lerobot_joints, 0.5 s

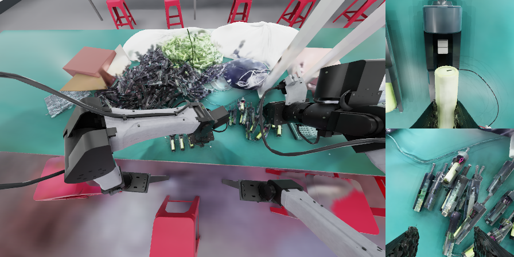R joints 5 60 57 -48 -5 -6, 284 -268 216, 61 14 -78, 22 -97 1, 46. L joints -58 118 86 -54 0 -72, 207 -30 43, 3 -5 -100, 22 -97 6, 13. Camera 48 -14 563, 39 5 -92, 6 -100 -3
{"right_j1.pos": 5.5, "right_j2.pos": 60.0, "right_j3.pos": 56.8, "right_j4.pos": -48.3, "right_j5.pos": -4.6, "right_j6.pos": -6.4, "right_grip.pos": 49, "left_j1.pos": -58.5, "left_j2.pos": 118.0, "left_j3.pos": 85.8, "left_j4.pos": -54.3, "left_j5.pos": -0.2, "left_j6.pos": -71.9, "left_grip.pos": 14}

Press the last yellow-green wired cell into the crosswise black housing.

{"right_j1.pos": 5.5, "right_j2.pos": 60.0, "right_j3.pos": 56.8, "right_j4.pos": -48.3, "right_j5.pos": -4.6, "right_j6.pos": -6.4, "right_grip.pos": 49, "left_j1.pos": -58.5, "left_j2.pos": 118.9, "left_j3.pos": 87.3, "left_j4.pos": -56.3, "left_j5.pos": -0.4, "left_j6.pos": -72.2, "left_grip.pos": 0}
